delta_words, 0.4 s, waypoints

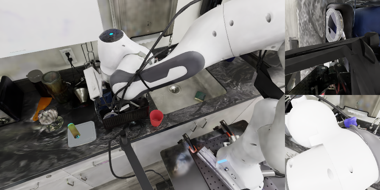R -131 565 429, -13 99 8, -36 -13 93, 36. Camera 810, 0 78 63, 100 0 0

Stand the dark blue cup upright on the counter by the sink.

R right 96 up 19 away 101 tipnear 1 cw 7 tipright 20 open 1
